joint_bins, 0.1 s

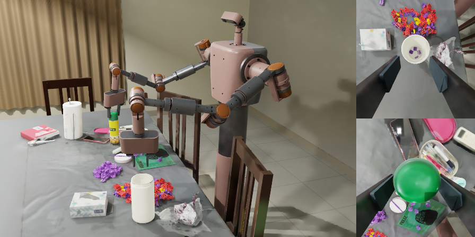R joints 153 -71 -108 -58 18 112 62, 604 -454 200, 9 -16 -98, -88 -47 0, 65. L joints -156 -73 126 -43 -60 102 93, 643 408 284, -9 -33 -94, -96 28 -1, 47. Camera 940 1679 950, -32 -88 -34, -94 34 0

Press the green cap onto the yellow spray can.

129 128 128 128 128 129 128 251 128 128 128 128 128 128 128 148
